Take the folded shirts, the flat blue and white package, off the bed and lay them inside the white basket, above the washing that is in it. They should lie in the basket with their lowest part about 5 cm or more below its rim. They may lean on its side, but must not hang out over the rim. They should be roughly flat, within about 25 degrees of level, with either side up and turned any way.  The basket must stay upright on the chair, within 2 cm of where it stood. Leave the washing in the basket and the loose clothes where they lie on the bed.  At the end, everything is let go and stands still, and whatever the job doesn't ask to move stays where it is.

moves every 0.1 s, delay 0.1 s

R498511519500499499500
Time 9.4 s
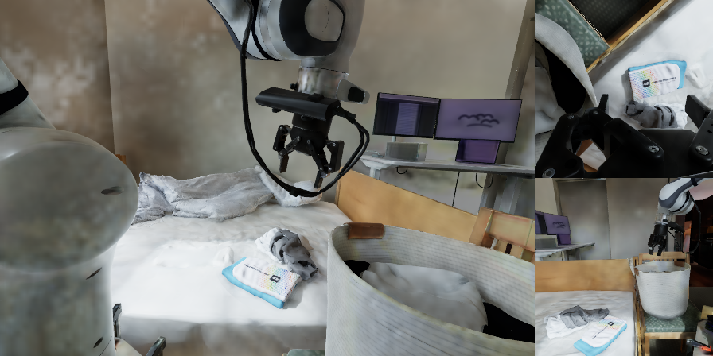C510 R515527368490597523425477562089e431440277

R496523537499498497500
R495535554499498496500
R494542563498498496500
R495547564497498496500
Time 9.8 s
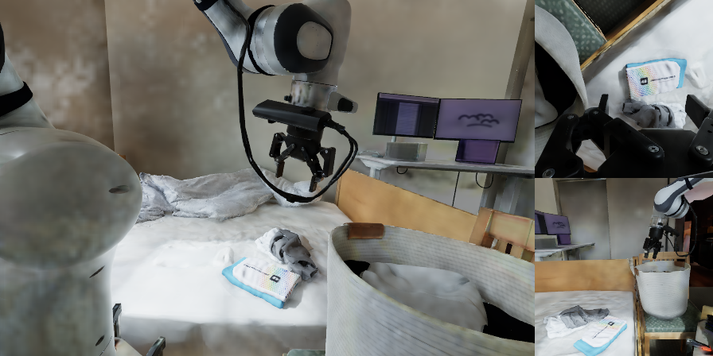C510 R513533379493597522422480559089e436439283

R497548562497499496500
R498549560498499496500
R500548560498499496500
R501548560499499496500
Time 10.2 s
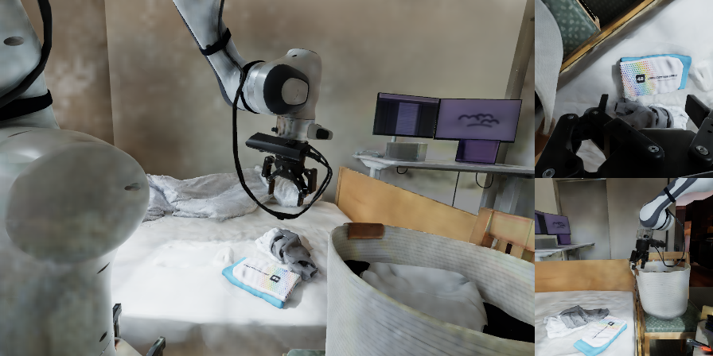C510 R510548396496598520419485557089e444436298

R501550560499500496500
R501552559499500497500
R501554558498500497500
R502556557498499497500
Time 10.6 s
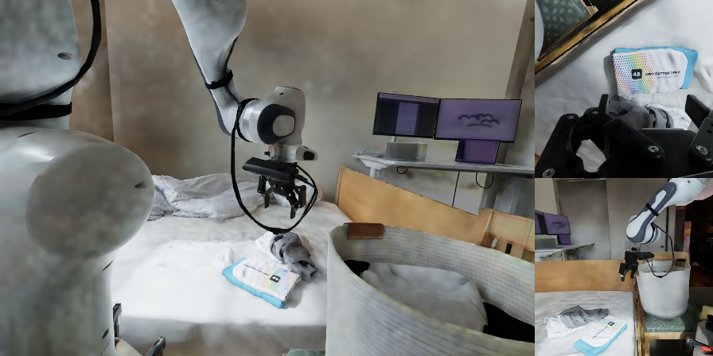C510 R508563411499598518417489555089e451438317

R502557557499499496500
R502559556499500496500
R501561555499500496500
R501562554500500497500
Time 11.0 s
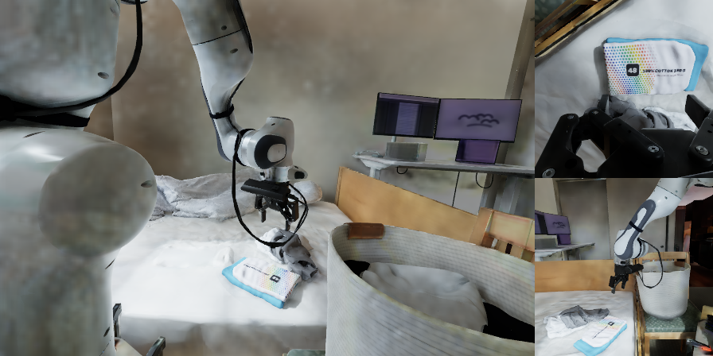C510 R507580424503599516415494553089e456445336

R501562553500500497500
R502563552500500497500
R502564551500500496500
R502559547500500497500
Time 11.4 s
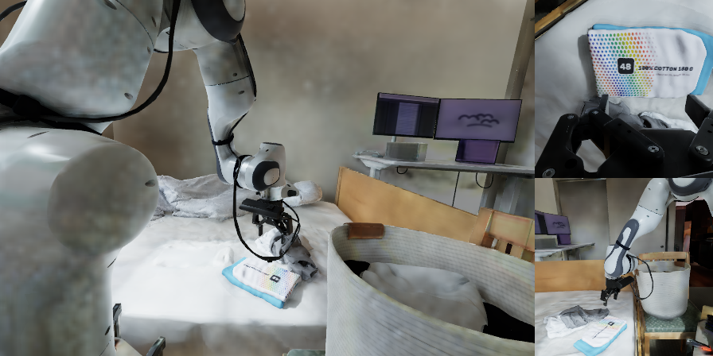C510 R505598436505599515414497551089e459456353

R502553543500500497500
R503542535
R504532530501500497500
R505518522
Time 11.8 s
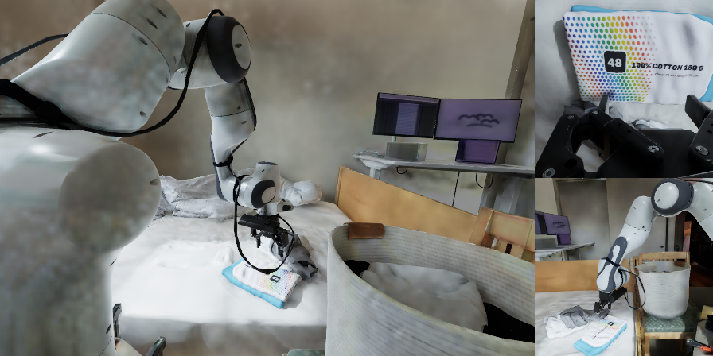C510 R505612445507599513413499550089e460467364

R505508516
R505502511
R505499507
R504498506
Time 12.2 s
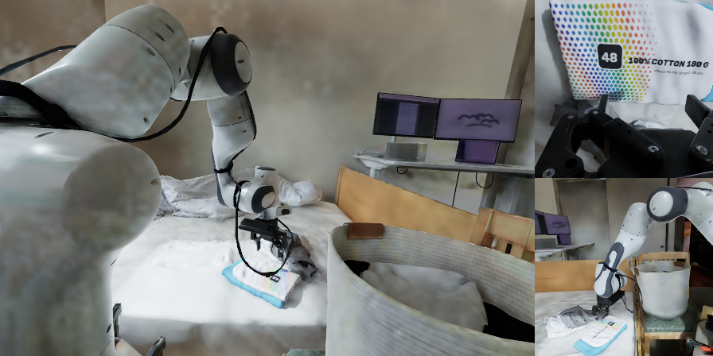C510 R505615448508599514413500549089e461471367

R503499504
R503500502
R502501500
hold
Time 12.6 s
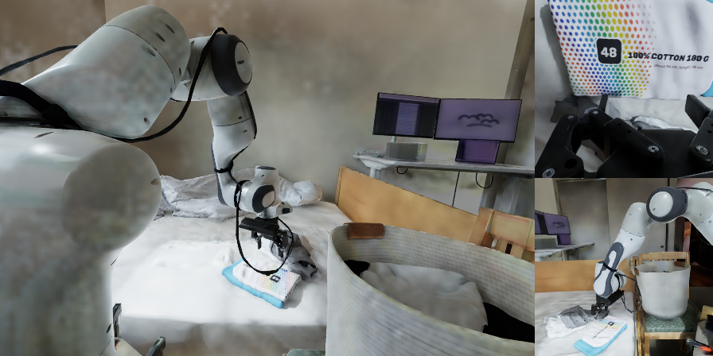C510 R506614449509599515414500550089e461471367

hold
hold
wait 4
R503507513501501500500
R505514526
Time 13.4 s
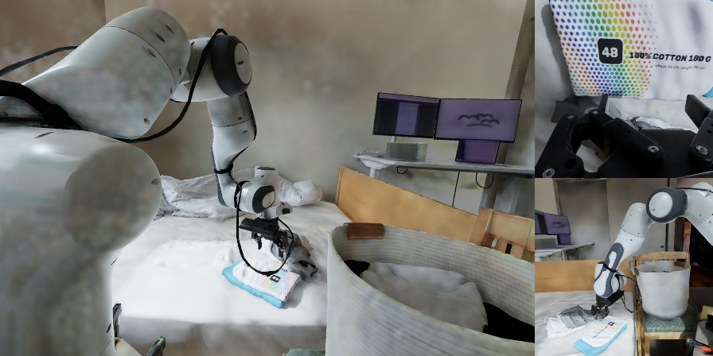C510 R506615449509598515414500550089e461473368

R506517529
R507523535501501500491
R507526538501502500491
R506523534501502500493
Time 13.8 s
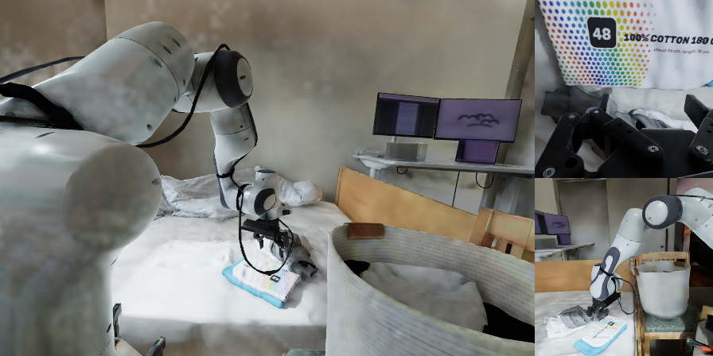C510 R508619458511598518414500551079e461479372

R506527534500501500496
R507530535500501501500
R507526528
R505531520
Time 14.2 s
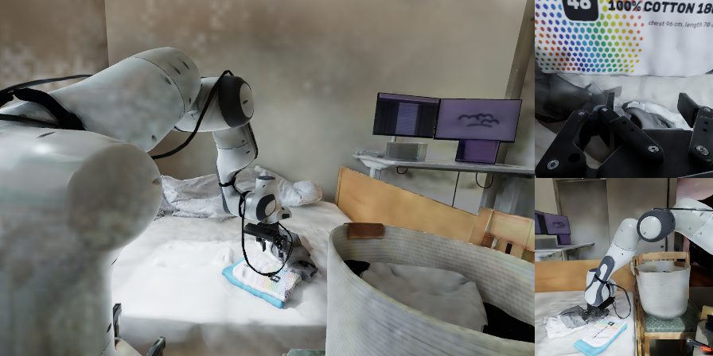C510 R509626468512597520415500552075e462489376

R503535513
R501534504497501502500
R498532499496501503500
R495523491495501504500
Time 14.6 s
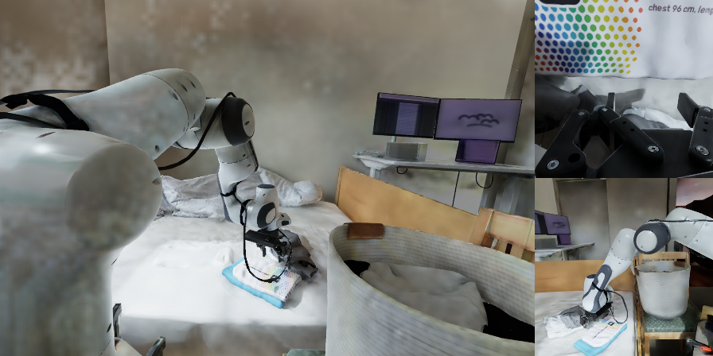C510 R509635470512597519415501552075e463497379

R491514486494501504500
R487506480493501505500
R483501475492501506500
R479499469491501507500
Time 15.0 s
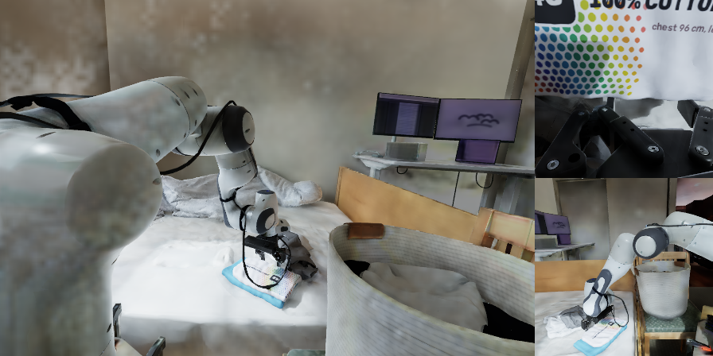C510 R508639467511598515415501552075e463500380

R476497464491501508500
R478496467492501507500
R481495473493500506500
R492495483496500504500
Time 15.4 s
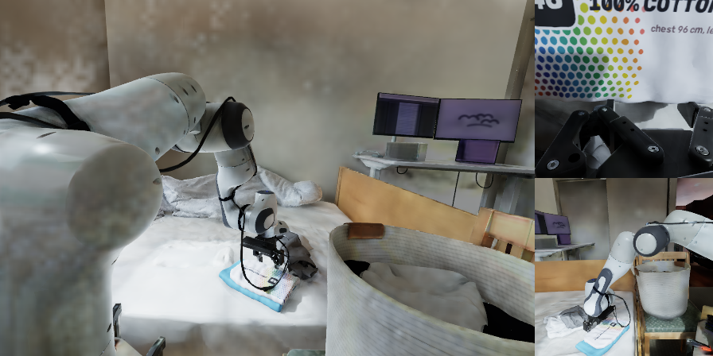C510 R505640462508599511415502553075e462498379

R503496491499500503500
R513497489499499503507
R520497486499497503507
R522498485499496503506
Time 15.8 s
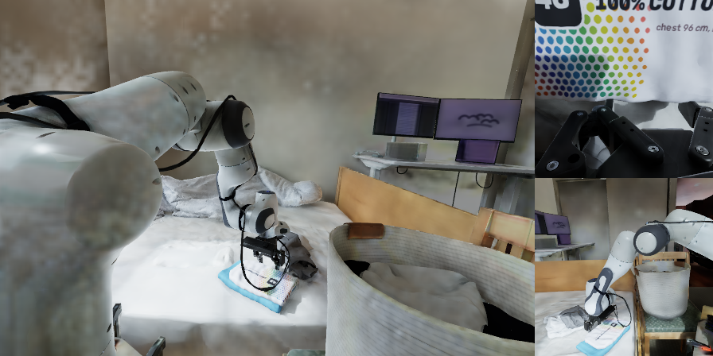C510 R508640461509599510415502553083e464498379

R514498488499495503500
R509498490499495503507
R504498492500495504507
R503498492500495504505
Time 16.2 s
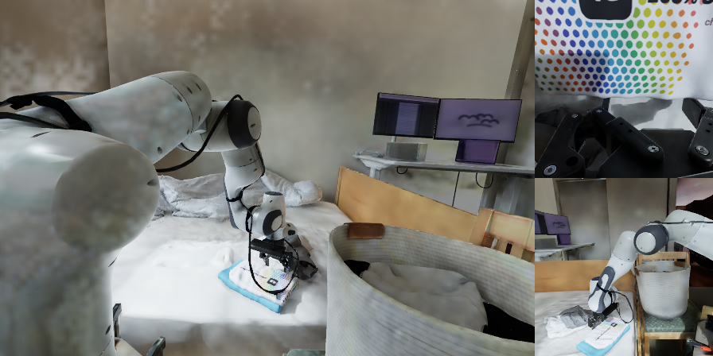C510 R515640458509599510414503552089e467498378

R503498492500495504500
R504498492499495503500
R503498492499495503500
R503498492500495503500
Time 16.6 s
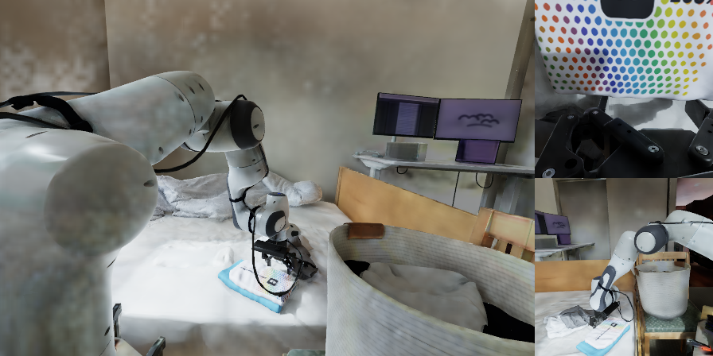C510 R517640456508599510413503550089e469498377

R501498493500496504500
R499498494500496504500
R497498495500497504500
R495498496500497503500
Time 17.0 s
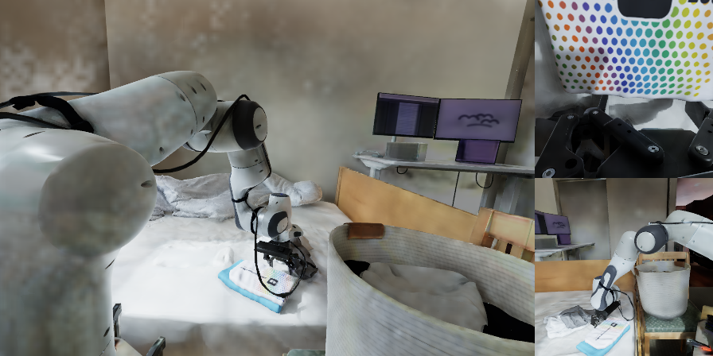C510 R519640455508599510413502549089e470498376

R494498497500497503500
R494498497500497503500
R496497497500498503500
R498497496
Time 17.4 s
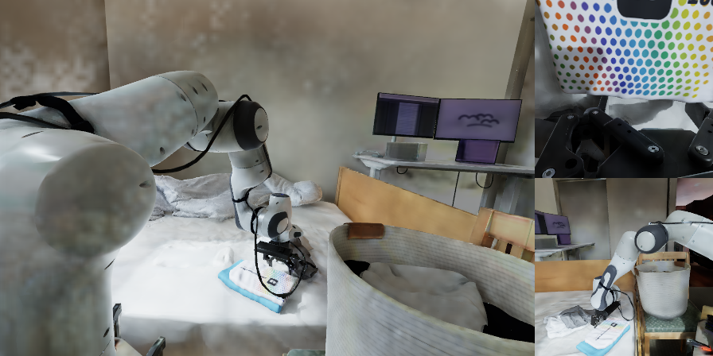C510 R518641456506599510412501547089e471498376

R498496496
R498496497
R497496498
R497497499
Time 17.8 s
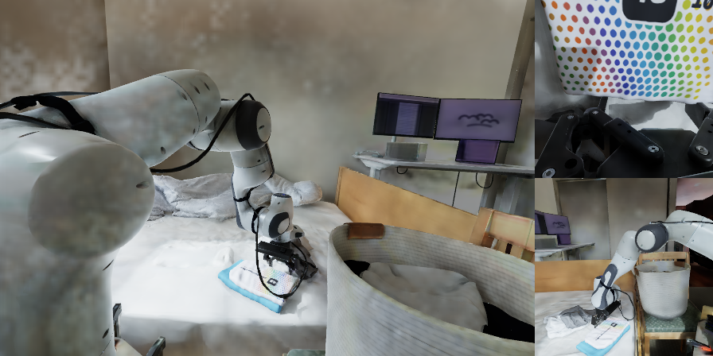C510 R518640455505599511412500547089e472497375

R498499499
hold
hold
hold
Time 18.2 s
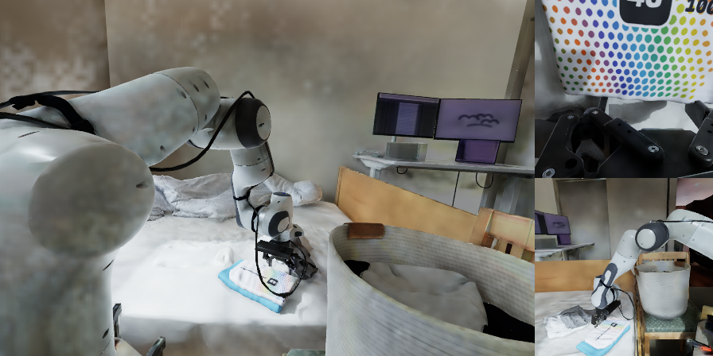C510 R518640455505599510412499547089e472496375

hold
R496501492498500501500
R493502485496501502500
R488502471493507503500
R485502460491513505500
R482502453492517504500
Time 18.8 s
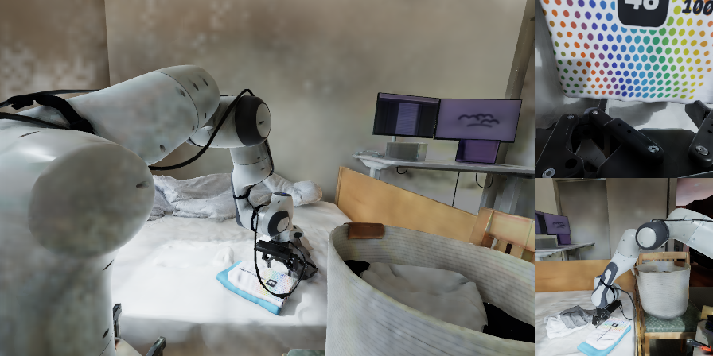C510 R515640450501600506414498550089e471494375

R480501450493519502500
R478500450495520501500
R476499451497520499500
R475498453499520498500
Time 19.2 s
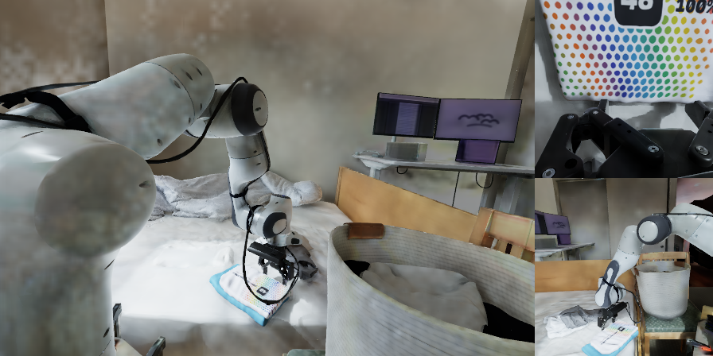C510 R509641437497600500423498564089e469488374

R474498455500520497500
R472497457500520497500
R471497459500520497500
R471497463500520497500
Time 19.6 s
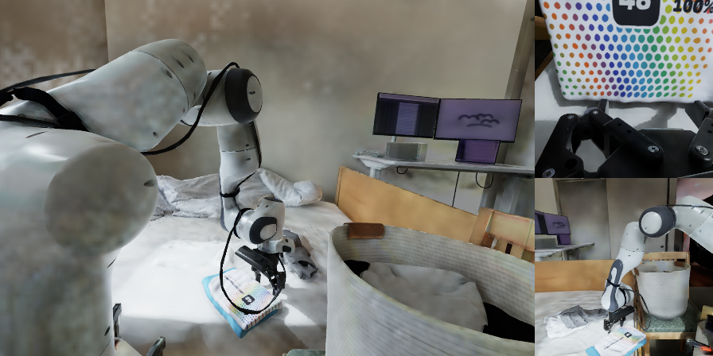C510 R501641424497600499436499577089e465482372

R474497469500518497500
R478497475501515497500
R486497485501511497500
R488497489502509498500
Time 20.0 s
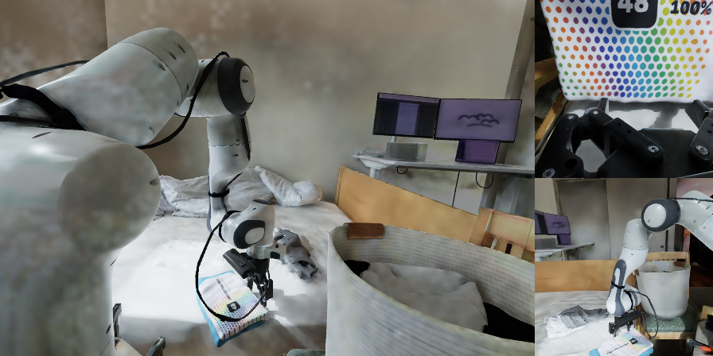C510 R493641415498600498447500585089e462478371

R490498492502509498500
R490498494502509498500
R491499495502508498500
R491499496502507498500
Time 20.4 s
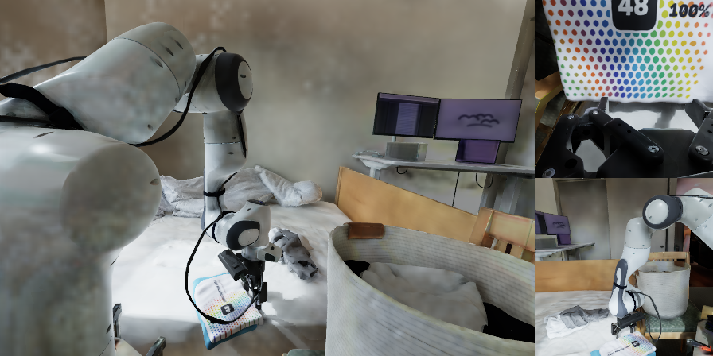C510 R490640412498600498452500588089e461477371

R492500497502507498500
R492500497501507498500
R492500498501507497500
R495500500502505497500
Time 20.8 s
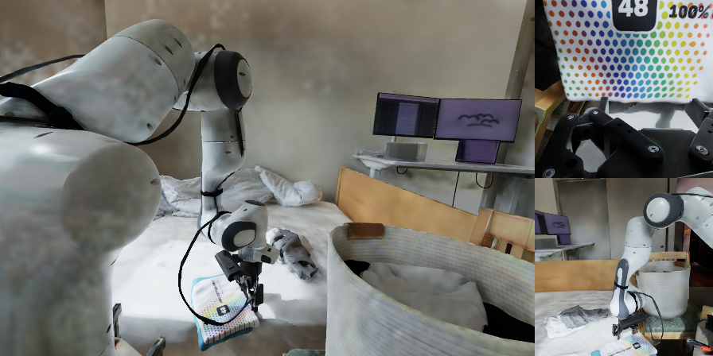C510 R488640410497600498456500590089e460476370

R497500501502504497500
R499500502502504498500
R500501503501503498500
R500501504501503498500
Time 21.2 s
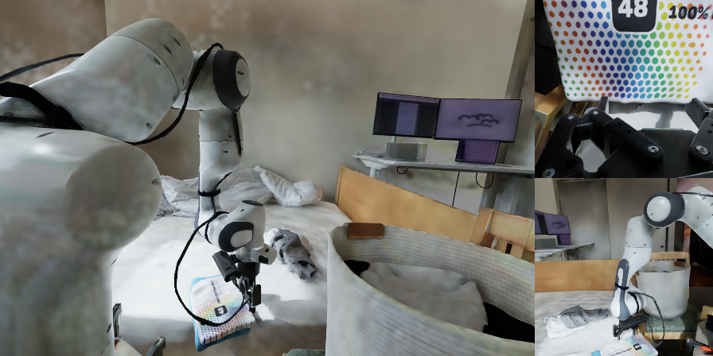C510 R487640410498600499457501590089e460475370

R500501504501503498500
R501501504502503498500
R501501504
R501501503
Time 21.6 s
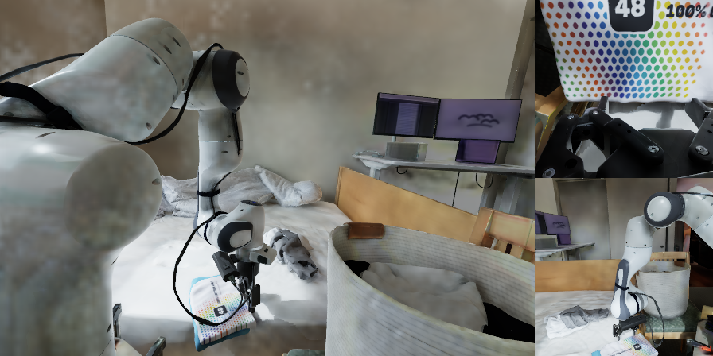C510 R487640410499600500459500591089e459475370

R501501502
R501501502
R501502501
R501502501
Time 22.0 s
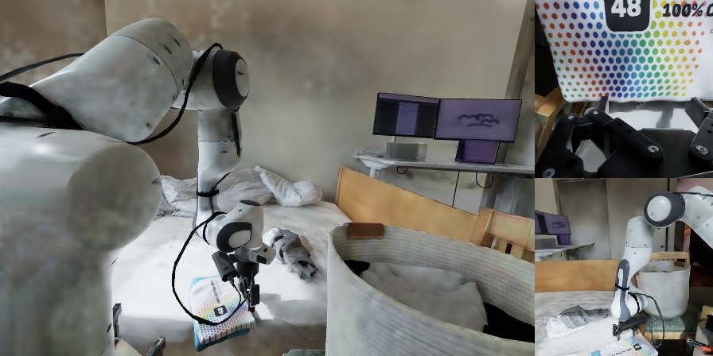C510 R487639411500600500460500591089e459475371

R491502492500506500500
R481503483500513500500
R470503476499518500500
R462502471499521501500
R459499472499521501500
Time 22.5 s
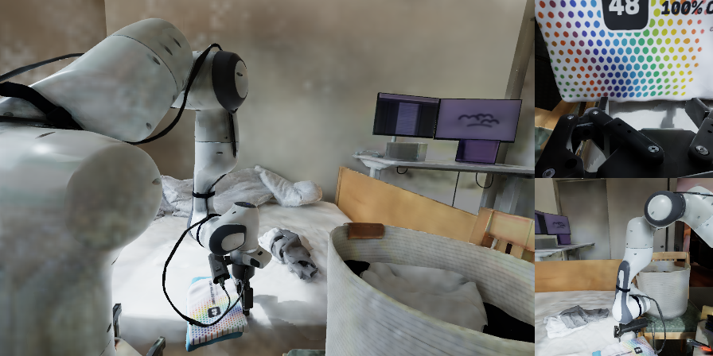C510 R483641407500600501471499596089e458475371

R458497474499521500500
R458495478499518500500
R456494482499515500500
R455493487500512501500
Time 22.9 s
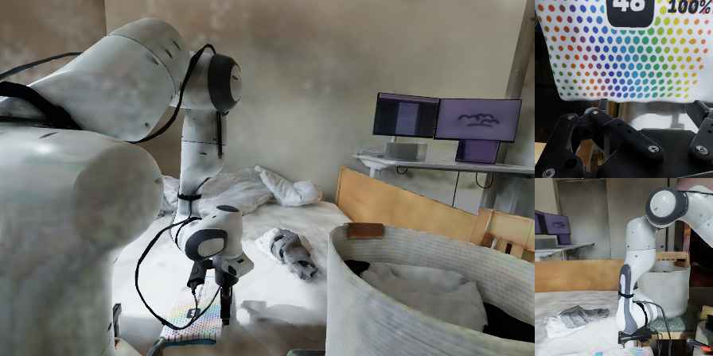C510 R469642400501600500493500600089e454475372

R454493489500510501500
R455493491500508501500
R455494492499507501500
R455494493499508500500
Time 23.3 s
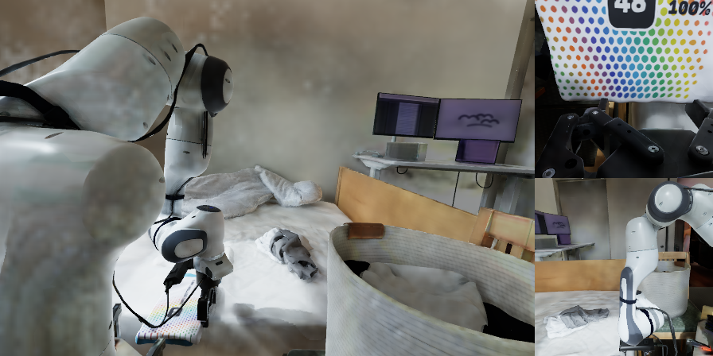C510 R456641398500600500503500600089e448474372

R454495494499509500500
R453495494500512500500
R453495493500514501500
R459496493500515501500
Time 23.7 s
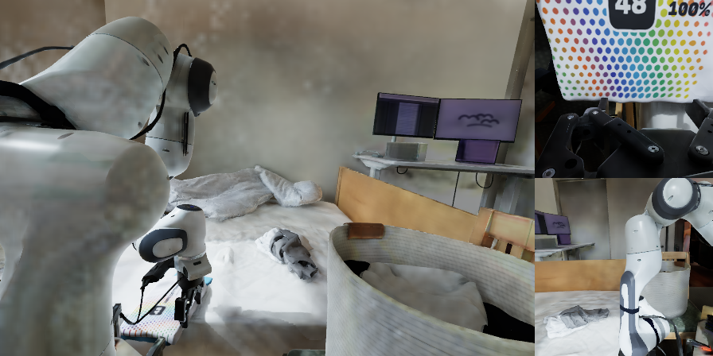C510 R442641396500600500514500599089e439474372

R465496494500515501500
R469497496500514500500
R469498498500514500500
R477498500500510500500
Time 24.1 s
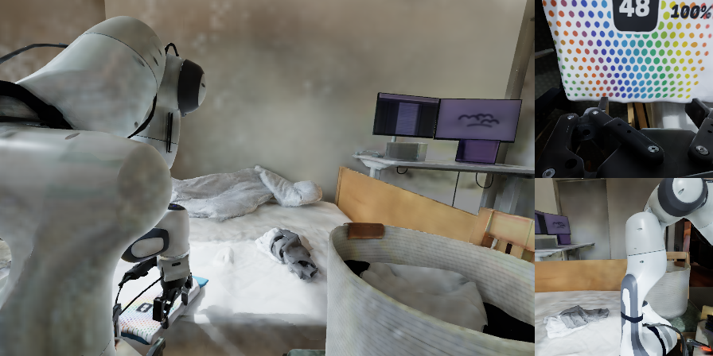C510 R433640394501600500529500596089e433474372

R484499503500506501500
R493499504
R498499505
R505489503
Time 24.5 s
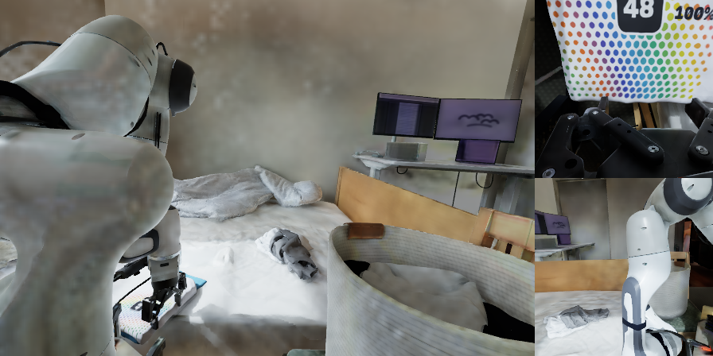C510 R429640393501600500533500594089e430474371

R512480501
R512459501
R509439500
R500441501502492504500
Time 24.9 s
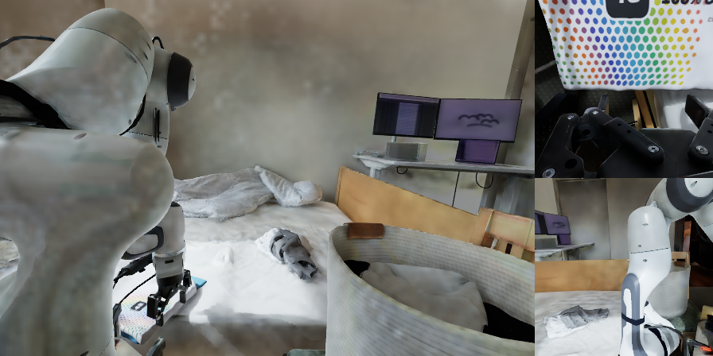C510 R435635395502600500535499594089e429469367

R490449500505485506500
R488464496507480508500
R497476497508477508500
R505482503509475507500
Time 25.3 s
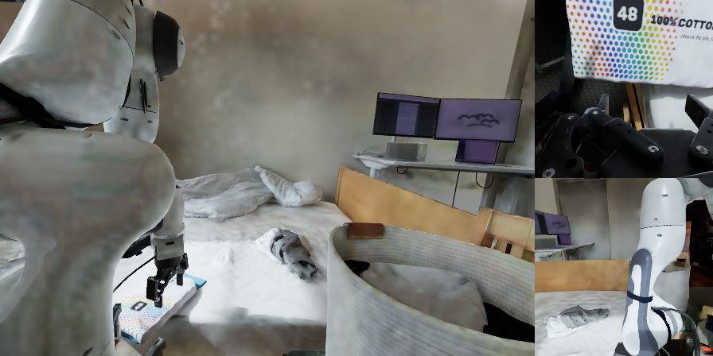C510 R430623395497600506521495598089e433459359

R506485507510474507500
R503487510511472507500e585507493
R498490509511472506500
R495493507510473506500
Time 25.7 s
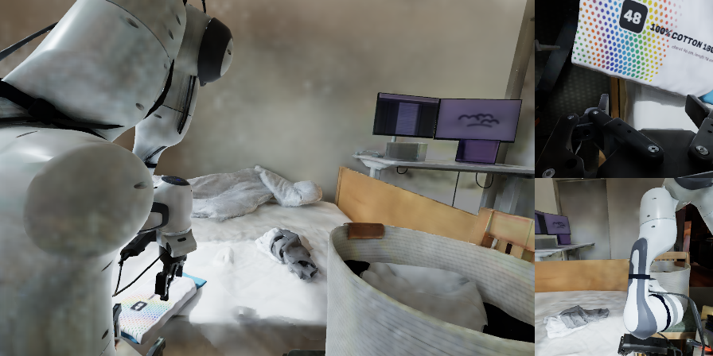C510 R431619398488598513502487599089e454459358

R492493506510473506500
R491492507510473506500
R492492508511474505500
R493492508511474505500
